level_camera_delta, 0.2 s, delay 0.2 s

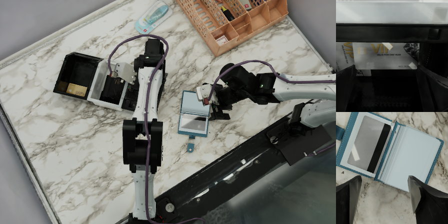R 142 1013 280, -72 67 -18, -23 0 97, 69. L -62 1029 344, -30 95 4, 23 3 97, 84. Camera 1062, 0 97 25, 100 0 0

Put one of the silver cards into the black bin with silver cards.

R501502499500500499501 L499498502501500501495
